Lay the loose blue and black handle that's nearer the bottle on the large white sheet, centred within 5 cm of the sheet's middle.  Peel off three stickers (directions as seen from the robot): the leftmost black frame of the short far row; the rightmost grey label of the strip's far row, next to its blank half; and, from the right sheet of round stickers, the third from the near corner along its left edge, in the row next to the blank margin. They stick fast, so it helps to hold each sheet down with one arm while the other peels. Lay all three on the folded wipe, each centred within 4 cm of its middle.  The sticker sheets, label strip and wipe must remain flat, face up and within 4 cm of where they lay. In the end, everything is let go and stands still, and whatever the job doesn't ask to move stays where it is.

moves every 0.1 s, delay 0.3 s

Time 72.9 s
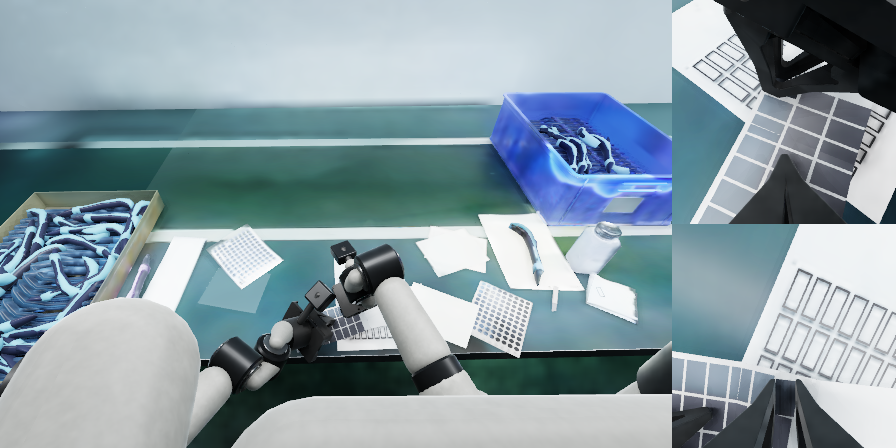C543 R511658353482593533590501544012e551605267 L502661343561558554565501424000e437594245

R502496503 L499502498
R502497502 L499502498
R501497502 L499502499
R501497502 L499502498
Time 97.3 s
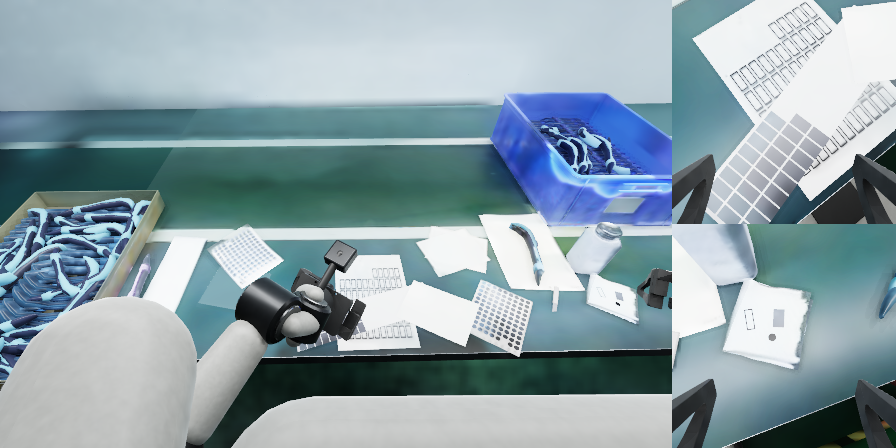C543 R660635342519580556595500467090e601597250 L505638341536577553583501444088e445600247

hold
hold
hold
hold
hold
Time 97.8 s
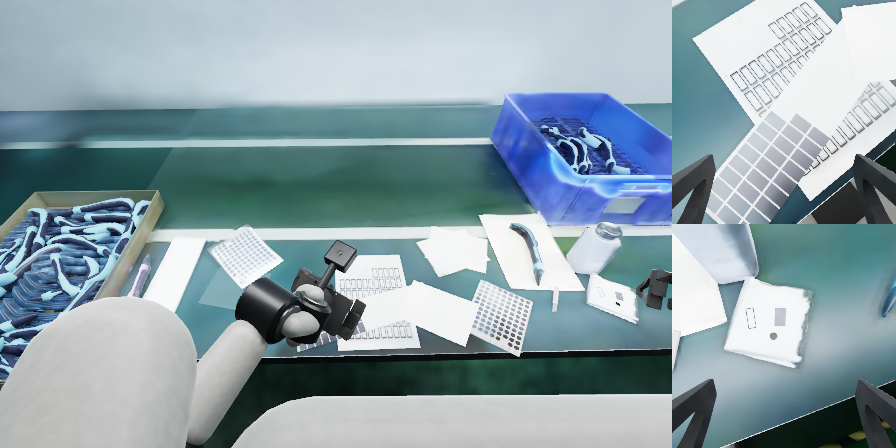C543 R660635342519581556595501468089e600597250 L505638341536577553583501444088e445600247

hold
hold
hold
hold
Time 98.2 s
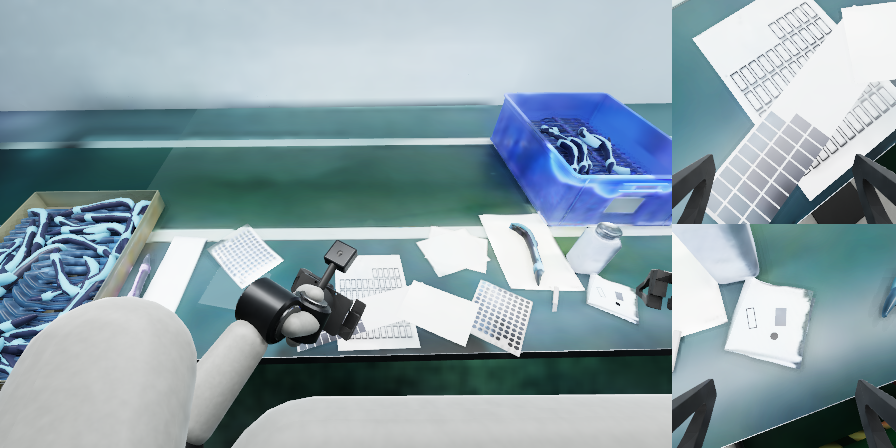C543 R660635342519581556595501468089e600597250 L505638341536577553583501444088e445600247

hold
hold
hold
hold
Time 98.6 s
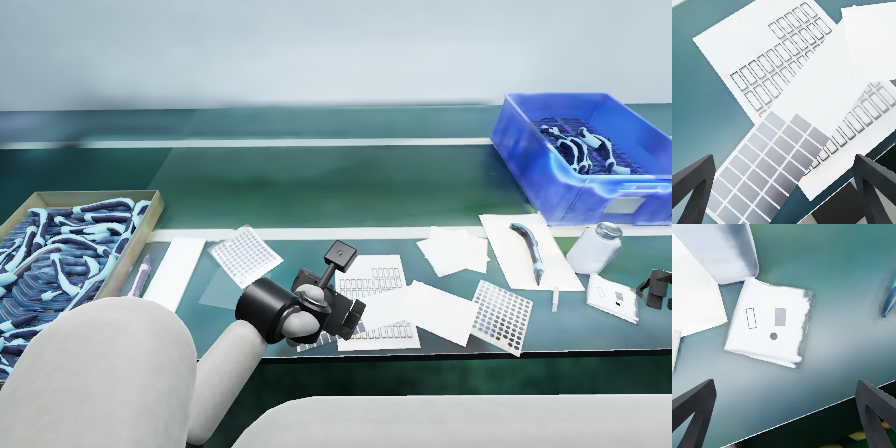C543 R660635342519580556595501468090e600597250 L505638341536577553583501444088e445600247

done
